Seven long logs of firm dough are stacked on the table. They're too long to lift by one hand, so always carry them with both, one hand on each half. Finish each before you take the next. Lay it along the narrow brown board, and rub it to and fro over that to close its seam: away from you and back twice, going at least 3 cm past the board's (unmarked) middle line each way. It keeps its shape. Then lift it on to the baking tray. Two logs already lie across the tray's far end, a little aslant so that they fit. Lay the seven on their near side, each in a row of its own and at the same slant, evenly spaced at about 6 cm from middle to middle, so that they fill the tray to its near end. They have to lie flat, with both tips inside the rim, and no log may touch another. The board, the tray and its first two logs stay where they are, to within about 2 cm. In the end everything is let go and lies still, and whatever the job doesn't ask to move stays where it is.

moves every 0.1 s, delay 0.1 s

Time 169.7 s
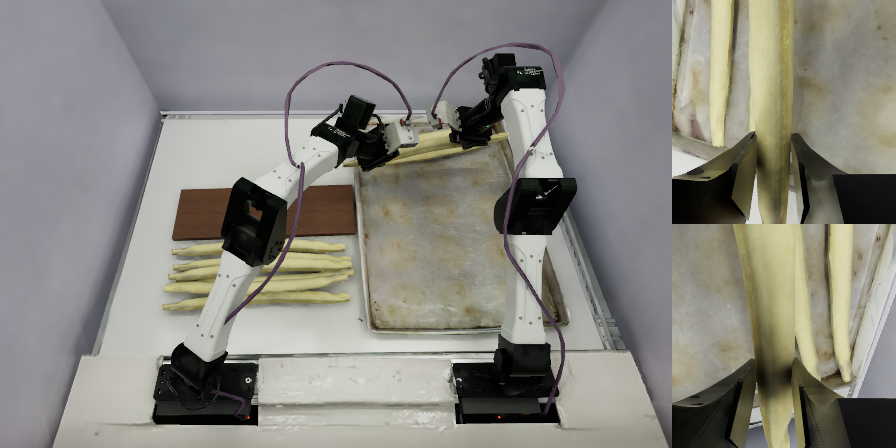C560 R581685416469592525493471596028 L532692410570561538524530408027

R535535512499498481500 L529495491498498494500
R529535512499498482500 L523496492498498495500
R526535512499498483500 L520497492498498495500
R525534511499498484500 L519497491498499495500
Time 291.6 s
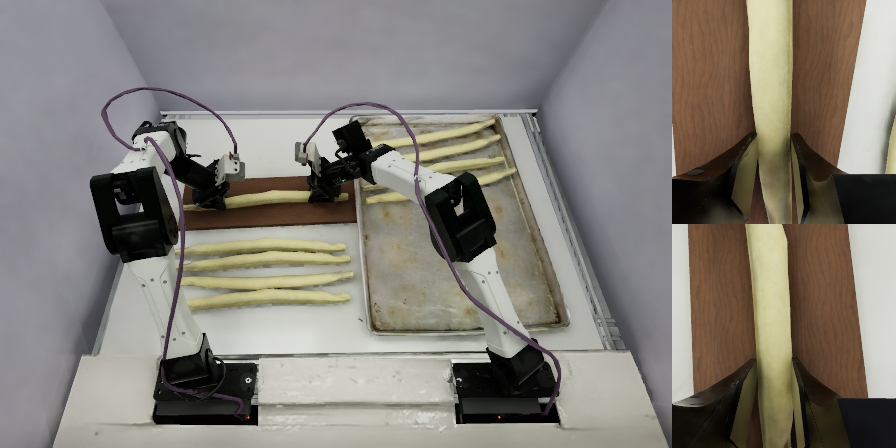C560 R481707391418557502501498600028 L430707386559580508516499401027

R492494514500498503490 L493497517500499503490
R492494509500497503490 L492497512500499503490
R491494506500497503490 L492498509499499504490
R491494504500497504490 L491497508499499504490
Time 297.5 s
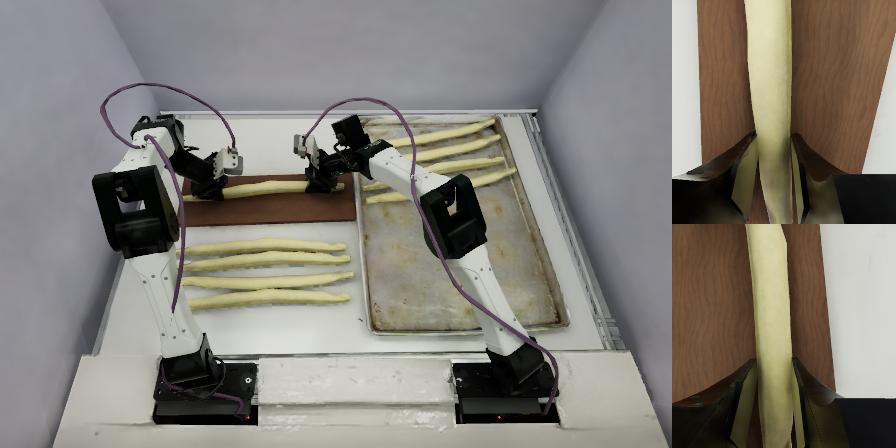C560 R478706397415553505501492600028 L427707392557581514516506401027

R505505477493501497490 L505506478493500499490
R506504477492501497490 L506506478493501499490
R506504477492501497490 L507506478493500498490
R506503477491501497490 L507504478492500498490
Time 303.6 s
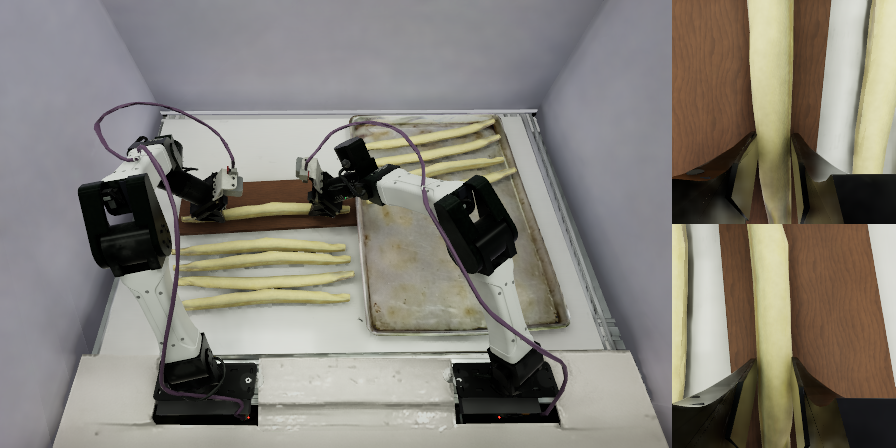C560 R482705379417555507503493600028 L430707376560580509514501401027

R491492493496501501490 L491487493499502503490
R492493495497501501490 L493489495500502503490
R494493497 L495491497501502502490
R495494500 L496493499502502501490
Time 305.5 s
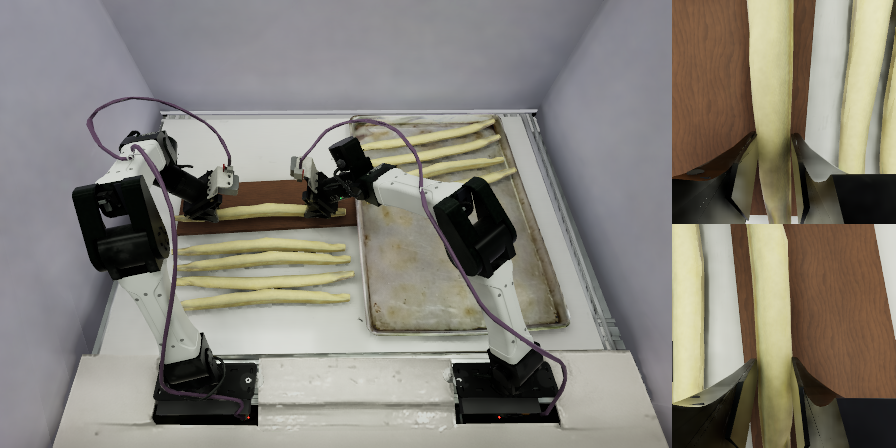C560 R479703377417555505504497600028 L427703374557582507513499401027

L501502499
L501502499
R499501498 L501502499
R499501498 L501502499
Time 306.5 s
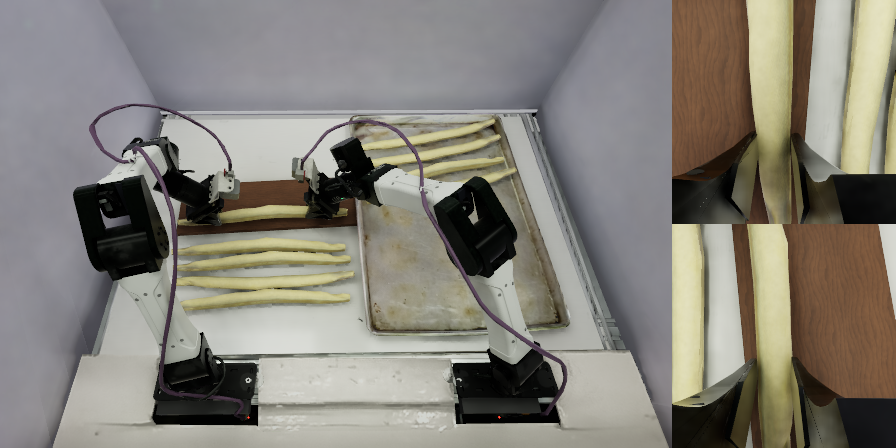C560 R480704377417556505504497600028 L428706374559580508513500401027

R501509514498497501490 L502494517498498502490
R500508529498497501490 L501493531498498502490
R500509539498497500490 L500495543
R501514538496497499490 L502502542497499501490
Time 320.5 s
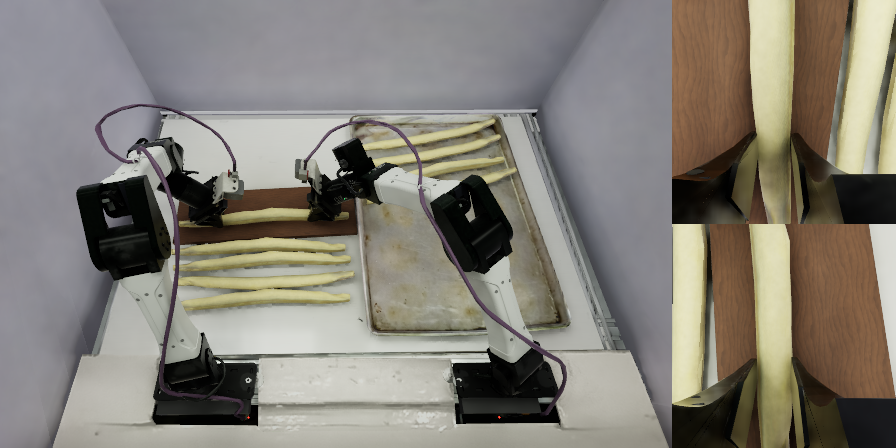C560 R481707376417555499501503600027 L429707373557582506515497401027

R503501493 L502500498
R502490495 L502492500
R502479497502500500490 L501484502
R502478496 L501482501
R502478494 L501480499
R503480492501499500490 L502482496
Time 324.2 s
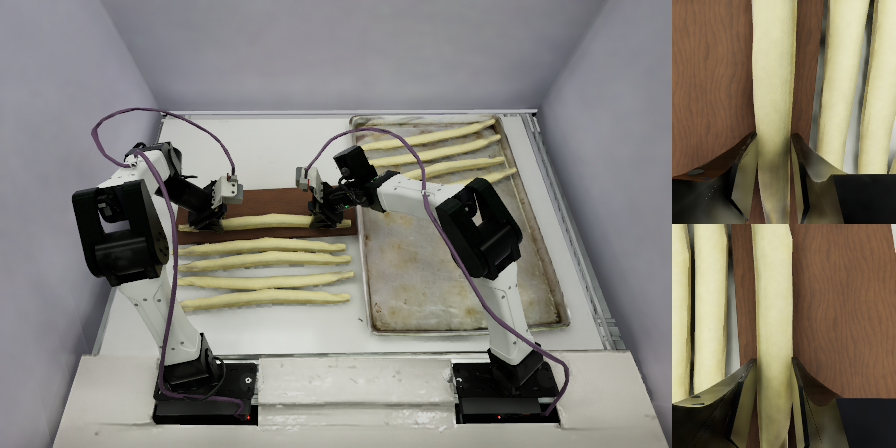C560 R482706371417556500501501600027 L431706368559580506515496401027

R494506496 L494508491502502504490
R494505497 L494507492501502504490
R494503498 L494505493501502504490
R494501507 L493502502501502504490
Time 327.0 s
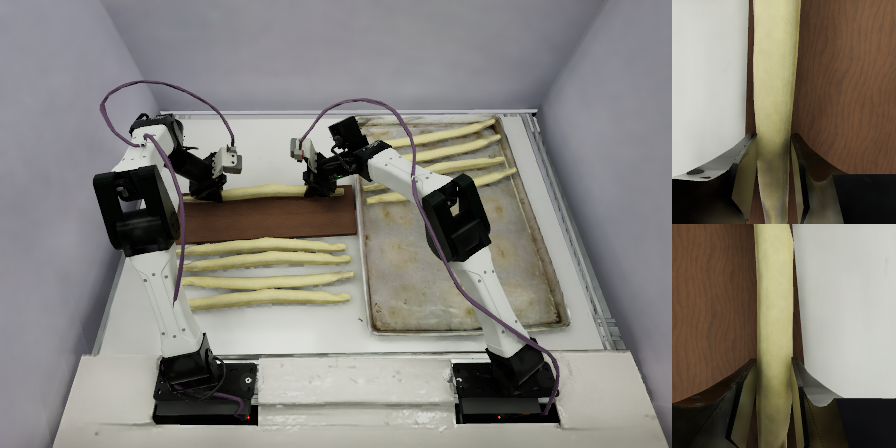C560 R478705393417555503500494600027 L427706391557582510517500401027

R500503499497501501490 L502503498501503501490
L502502499501504500490
L502502499502504500490
L502501499502503500490
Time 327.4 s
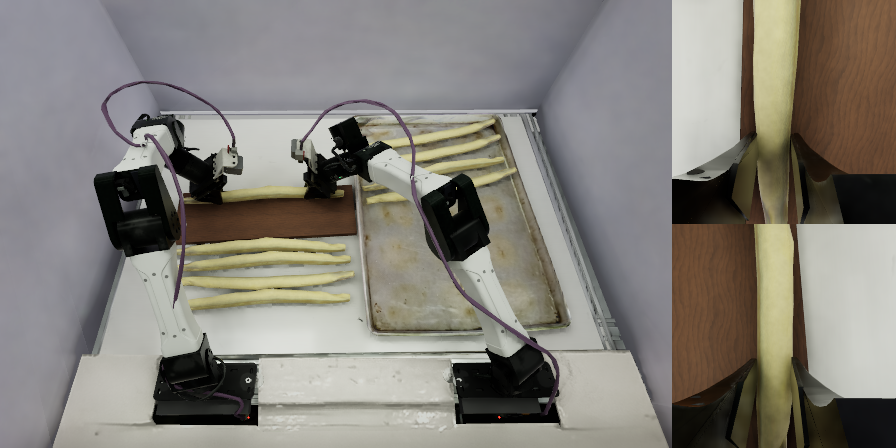C560 R478706393416555502499495600027 L426707390556582509517498402027

L502501499502503500490
L502501499502503500490
L502501499502503500490
L502501499501503500490
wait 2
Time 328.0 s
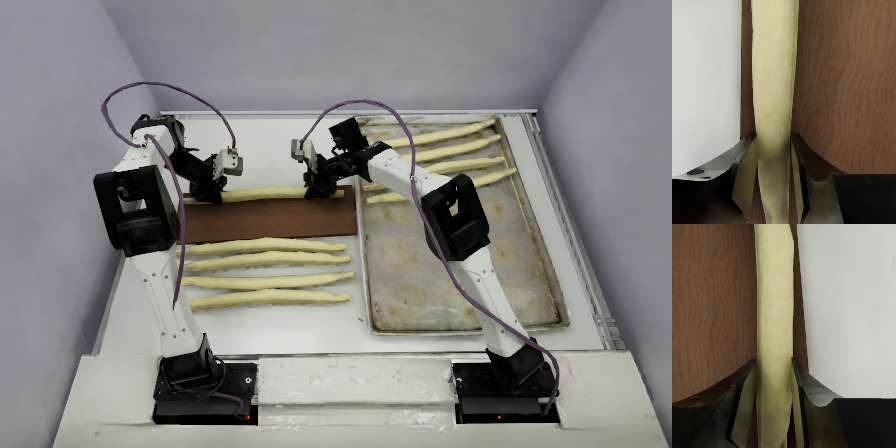C560 R478706392416555502499496600027 L426707390556582509516500401027

hold
R501498500 L501498499
R502496499499502499490 L503495498500502499490
R502494490 L503493489
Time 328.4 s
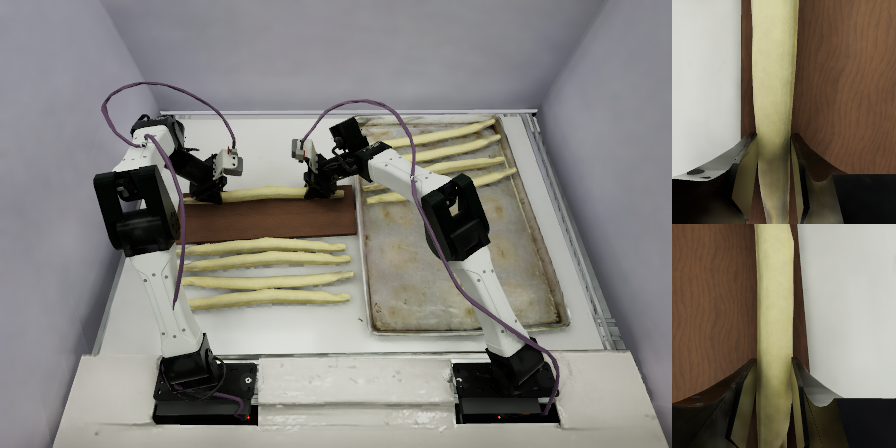C560 R478706392416554501499497600027 L426707390556582509516500401027

R503492482499501499490 L503493480
R504491468 L504493465
R506491458499502497490 L505494452496500498490
R506492452498502496490 L506495445493499498490
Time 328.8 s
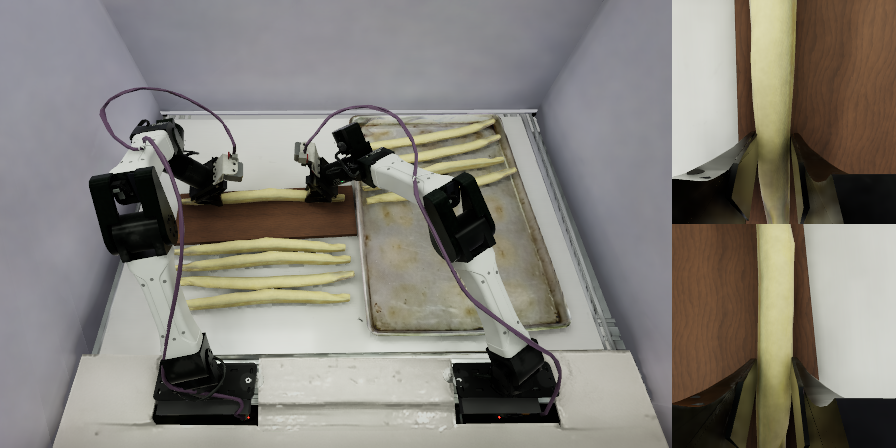C560 R479706388414552501500498600028 L427707387556582512512506401027

R504492455500502496490 L504495446492497498490
R502492463501502496490 L502495452491496498490
R501492471503502496490 L501494459491495498490
R501493479503502496490 L501495466491494498490
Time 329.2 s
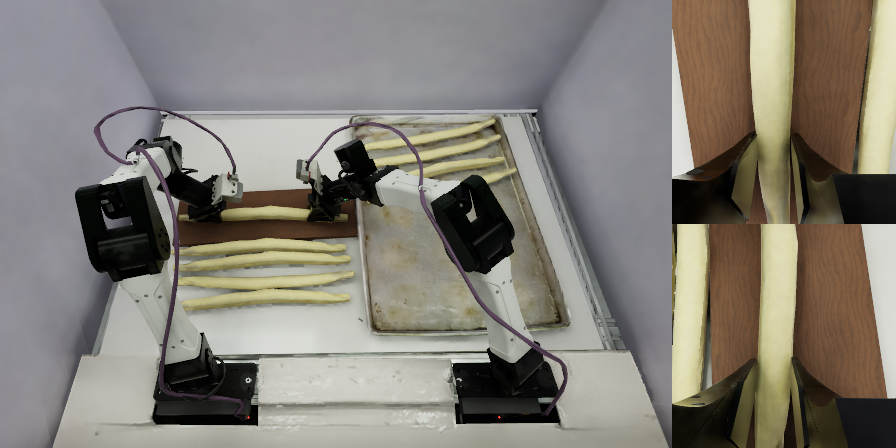C560 R481706375415552498500503600027 L429707375556582511509507401027

R501494484504502496490 L501496470490494498490
R500495489504502496490 L501497474490493498490
R500497492504502496490 L500499477489493498490
R500501494504501496490 L500501478489493498490
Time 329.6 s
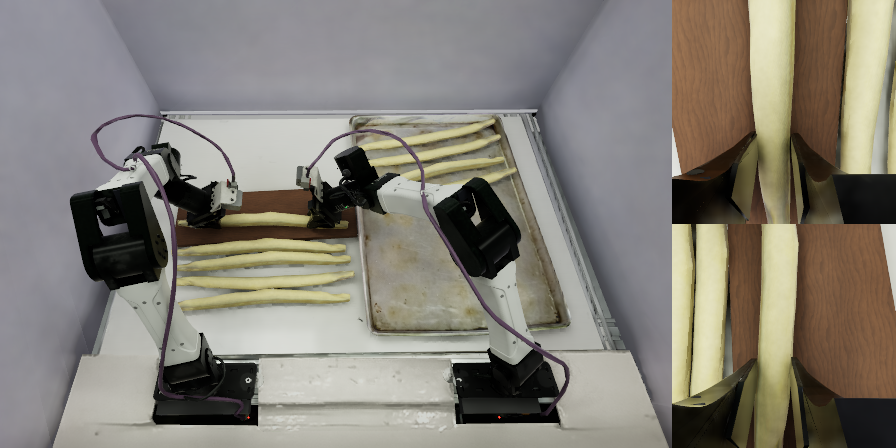C560 R481706371415552499500503600027 L429707372556582512508509401027

R500504494504501496490 L500503478488493497490
R500507494503501496490 L500504478488493497490
R500509494503501495490 L500505478488493497490
R500505495503501495490 L501503479487493498490
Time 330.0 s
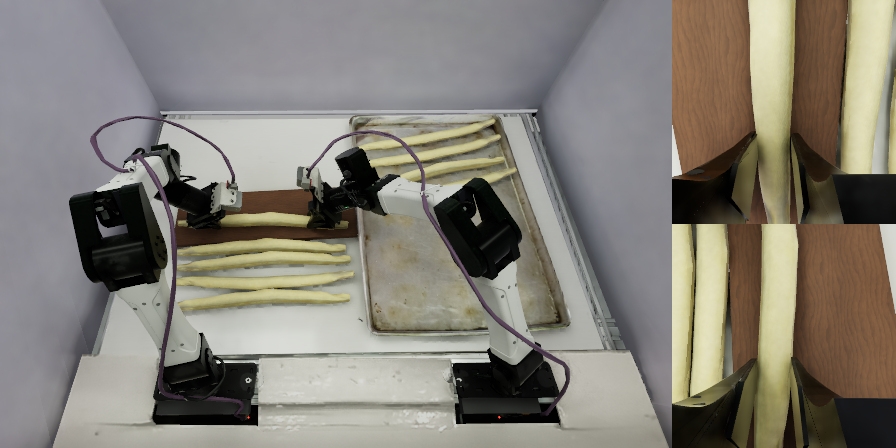C560 R481706371414551499500502600027 L429707372556582513508510401027

R500502496503501495490 L500501480487493498490
R500502496503501495490 L500501480487493498490
R500502496503501495490 L500501480487493498490
R500502496503501495490 L500501480487493498490
R500502496503501495490 L500501480487493498490
R500502496503501495490 L500501481487493498490
R500502496503501495490 L501501481487493498490
R500502497503501495490 L501501481487493498490
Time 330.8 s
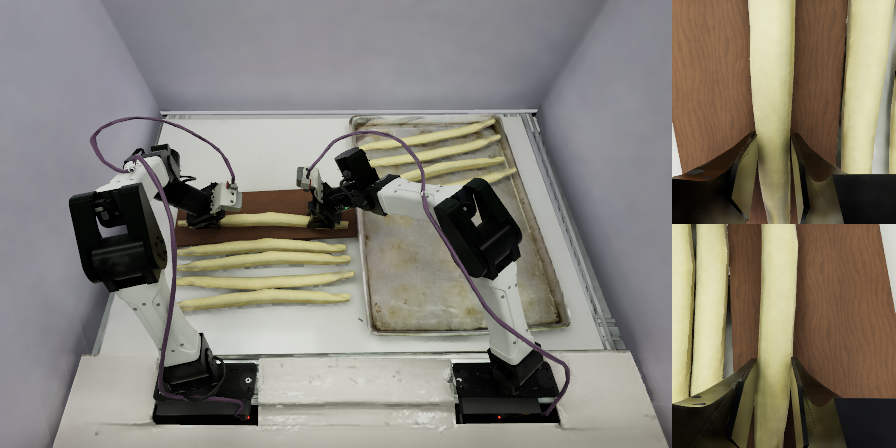C560 R481706371415552500501502600027 L429707372556582513507511401027

R501502498502500497490 L501501481487493498490
R501502498 L501501481487493498490
R501502499 L501500482487493497490
R501502499 L501501482488493497490
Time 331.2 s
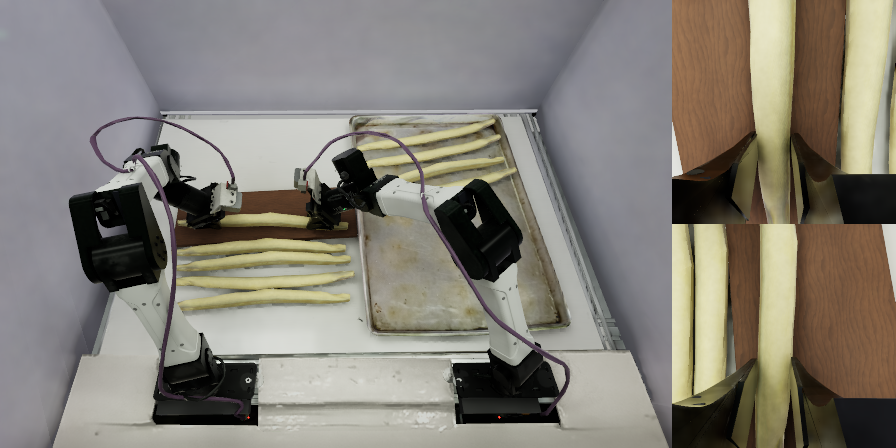C560 R481706370416555501502501600027 L429707371556582512507510401027

R501502500 L501501484489493497490
R501502503 L502501488492495498490
R502502505 L502501492494497498490
R502501505 L502501495496498499490
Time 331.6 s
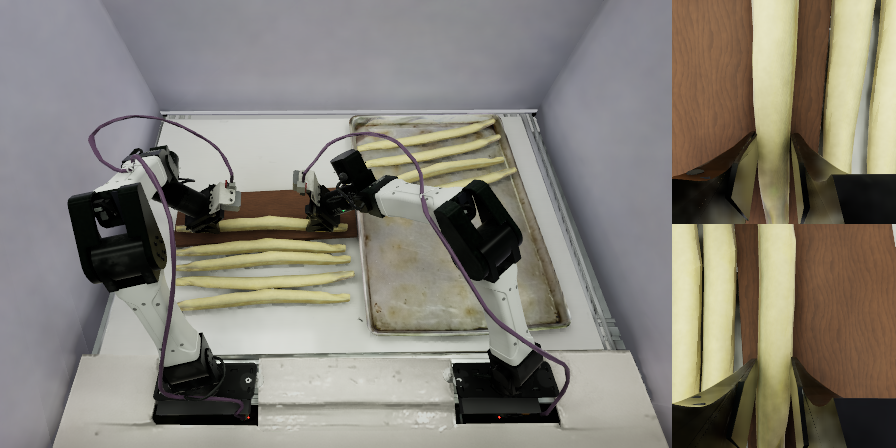C560 R480706368416555500500501600027 L428707368556582509512502401027

R502501506 L502501496
R502501506 L502501497
R502501506 L502501498
R502501506 L502501498
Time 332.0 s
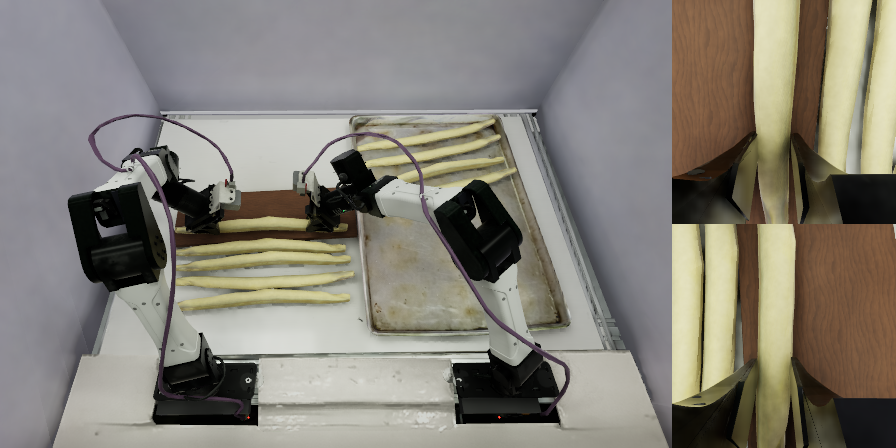C560 R480706368416555499500501600027 L428707367556582508514500401027

R502501505 L502501498
R501501505 L502501499
R501501505 L502501499
R501501505 L502501499
R501501505 L502501499
R501501504 L502501499
R500501504 L502501499
R500501503 L502501499
R499501503 L502501499
R499500502 L502501499
R499500502 L502501499
R499500502
R499500502
R499500502
R499500502
R499500502
R499500502
R499500502
R498487503502501501504 L501492500501501499504
R497473504503501502500 L501484501502501500500
R498458504503501502500 L501470501
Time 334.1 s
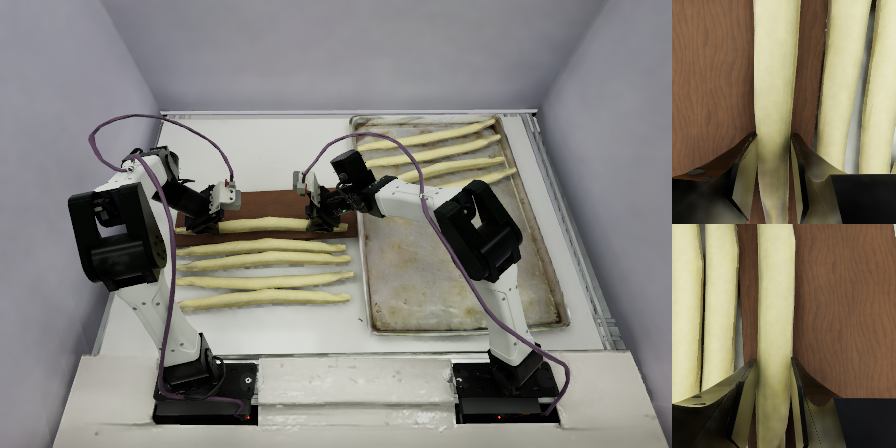C560 R480706368416555499500501600027 L428707367556582508514499401027

R499442504503501502500 L501456501
R503431504503501501500 L505443501
R505420506504501502500 L508434508506501500500
R504425509506501504500 L506443514511502501500
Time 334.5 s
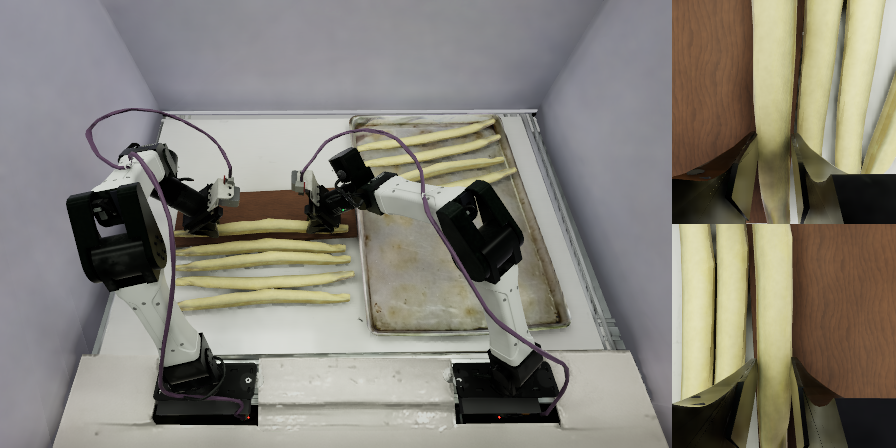C560 R481703366418557496499505600027 L429702363558582501516490402027

R517433513507500503500 L519449517513502501500
R530442515508500501500 L532457519514502501500
R536447517507500501500 L538461522514502501500
R542451518508499500500 L544464525516502501500
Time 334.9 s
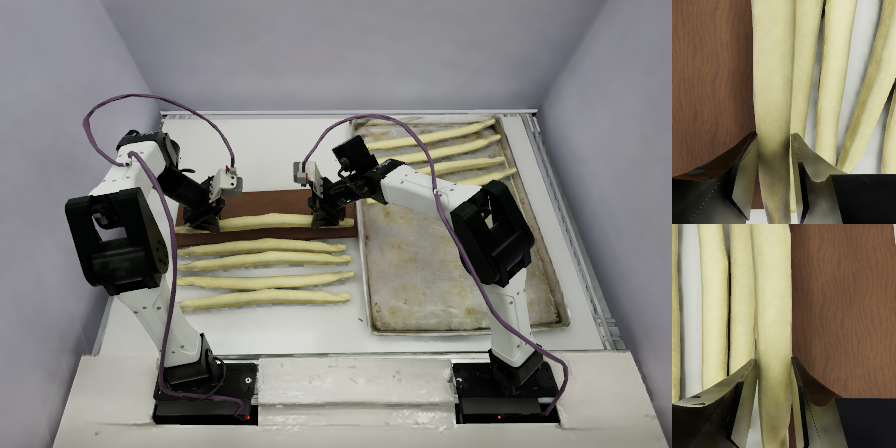C560 R486697366421560495498506600027 L434695362557582499517486403027

R544455519509499501500 L545467526517501500500
R546458520509499500500 L547471526518501500500
R549461519509499500500 L550473526518501500500
R550464518508499499500 L551474526518501499500
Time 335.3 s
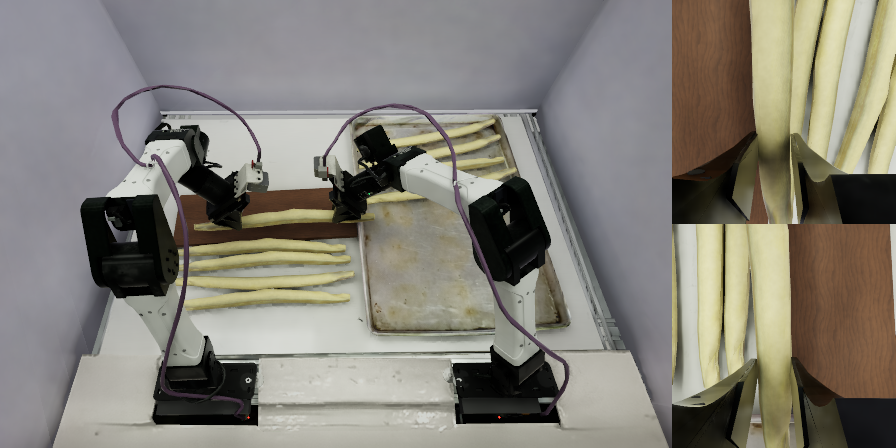C560 R498695369424564493497506600027 L447693363556583499519485403027

R550465518508499499500 L551474527518501499500
R550465517508499499500 L551473528519501499500
R551464517509499499500 L551471528519501499500
R551463518510499498500 L551470529520501498500
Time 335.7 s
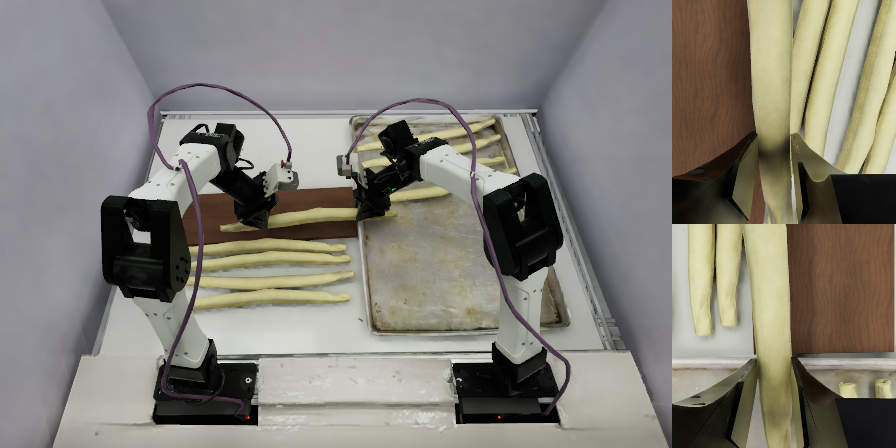C560 R513697371427568491495507600027 L461694363555584499522485404026

R551462518510499498500 L552469530520501497500
R552462519510499498500 L552468532520501497500
R553463519510499497500 L553468533520502497500
R555465519509500496500 L555468534520502496500
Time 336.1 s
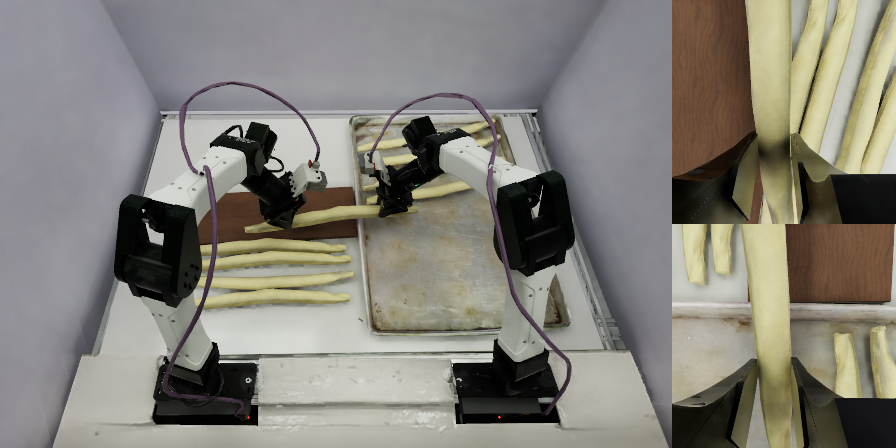C560 R526696373430571490492506599027 L475693363554584501524486404026

R557469518509500495500 L556470534519502496500
R557473517508500494500 L556472533519502496500
R558476516507500494500 L557472532518502496500
R558479516506500494500 L558472531518501496500
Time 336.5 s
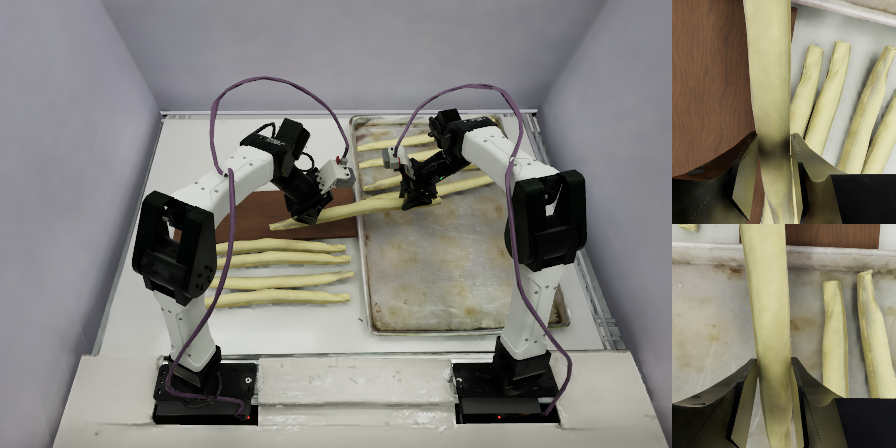C560 R540693376433574492490502599027 L489692365553585504525489404026

R557482515506500494500 L557471531517501495500
R558487514504500493500 L557471529517501495500
R558488513504500493500 L558470528516501495500
R559488513504500492500 L558469528517501494500
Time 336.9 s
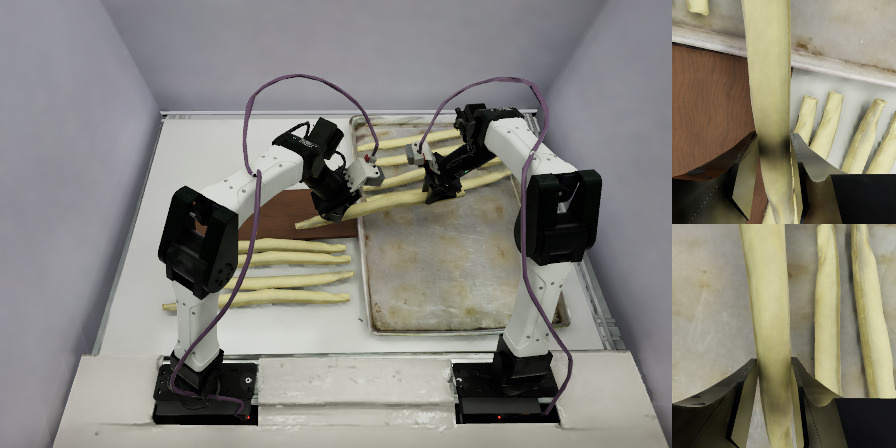C560 R554692379436577493488500599027 L503692367552585506527491404026

R560488512504500492500 L559468528517501494500
R560489511504500492500 L559468526516501494500
R560489510504500492500 L559468526516501494500
R560491509503500492500 L559469524516501493500
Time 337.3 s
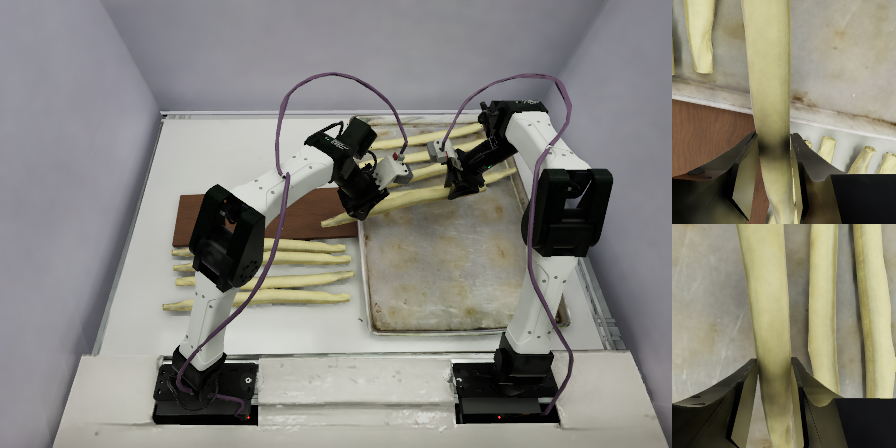C560 R568692383440580494487498599027 L518693370551586509529493404026

R560491508503499491500 L558470523515501493500
R558492508503499491500 L556471522515501493500
R553494506503499492500 L551476521515501493500
R546495504502500493500 L543480519514502493500
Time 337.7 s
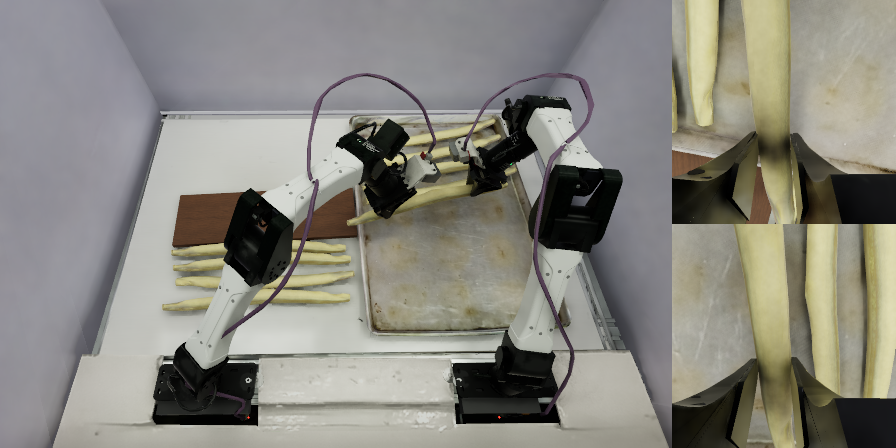C560 R583694386445583494485497599027 L533695372550585512531495405026

R536495502502500494500 L534480518514502494500
R529495503502501495500 L525481520514503494500
R523494502503501496500 L520481520515503494500
R519493503503501497500 L516480521515504494500
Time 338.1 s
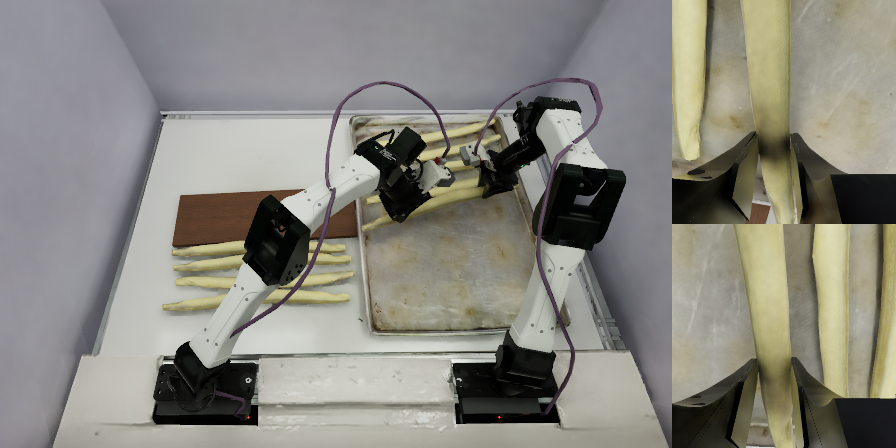C560 R590697386448585493483498599027 L540699371550586512533494406026

R519492503503502497500 L516481521516504494500
R519493503503502497500 L516481521515504493500
R518495503503502497500 L515483521515505494500
R517496502503503497500 L513483521515505494500
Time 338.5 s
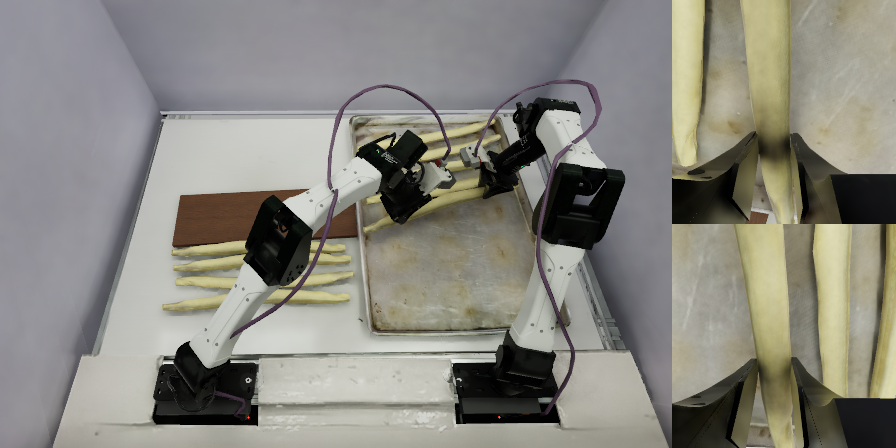C560 R590698387449585493482497598027 L541701372550585513533494406026

R517498501502503498500 L513484520515505494500
R516499501502503498500 L513485520515505494500
R516495501502503498500 L513480520515505494500
R516492501502503498500 L512475519515505494500
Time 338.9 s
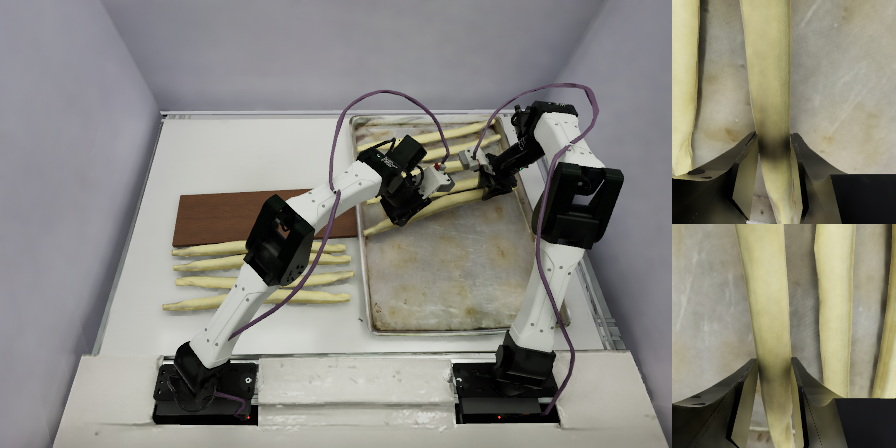C560 R591701387449586493482497598027 L541704372551585513533494406026

R515491500502503498500 L512473519515505495500
R515490500502503498500 L512472519515505495500
R515490500502503498500 L512471518514505495500
R515490500502503498500 L511471519514505495500
